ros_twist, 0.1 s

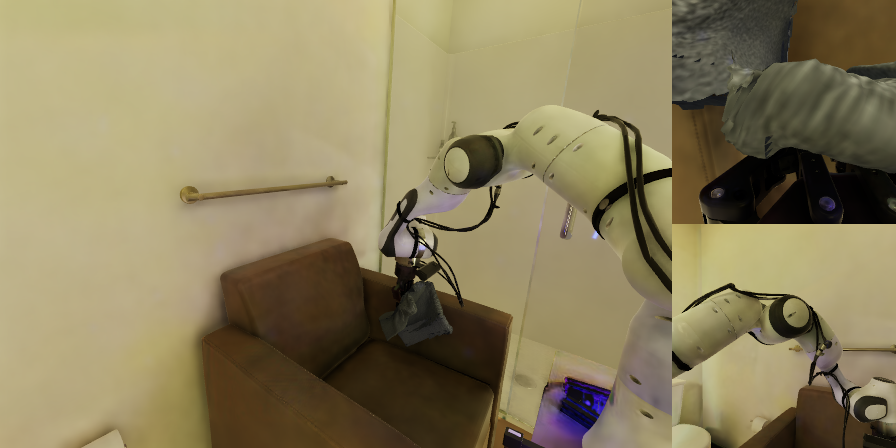R 588 -374 -71, 7 1 -100, -5 100 1, 17. Camera 125 533 440, 64 -74 -21, -75 -66 3

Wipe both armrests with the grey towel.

twist: {linear: {x: 0.045, y: 0.079, z: -0.114}, angular: {x: 0.00, y: 0.00, z: 0.00}}
gripper: {position: 0.000}
